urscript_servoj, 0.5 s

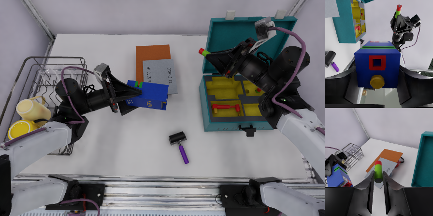R joints 7 73 48 25 -37 21, 374 -143 300, 72 70 1, 66 -67 -35, 16. L joints -14 79 29 47 53 -88, 274 75 224, 39 -92 -4, 3 -3 100, 60. Camera -1 0 728, 43 0 -90, 1 -100 0
servoj([0.1163, 1.2682, 0.8422, 0.4311, -0.6455, 0.3598]) # right
rq_move(206) # right
servoj([-0.2384, 1.3815, 0.5039, 0.8126, 0.9265, -1.5314]) # left
rq_move(77) # left

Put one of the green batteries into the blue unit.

servoj([0.2663, 1.1011, 0.4263, 0.8523, -0.8063, 0.1529]) # right
rq_move(250) # right
rq_move(137) # left
